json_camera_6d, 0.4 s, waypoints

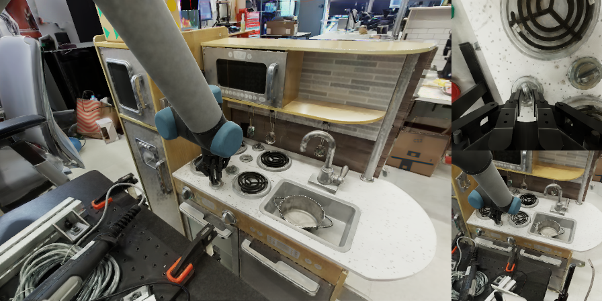R -35 88 748, 4 84 54, 83 -33 45, 16. Camera 578, -5 -84 -54
{"arm": {"position": [-0.035, 0.088, 0.748], "rotation": [-0.562, -0.424, 0.710, 0.826, -0.333, 0.455], "gripper": 0.016}}

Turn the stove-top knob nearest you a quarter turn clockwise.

{"arm": {"position": [-0.035, 0.087, 0.748], "rotation": [0.305, -0.524, 0.795, 0.951, 0.129, -0.279], "gripper": 0.016}}
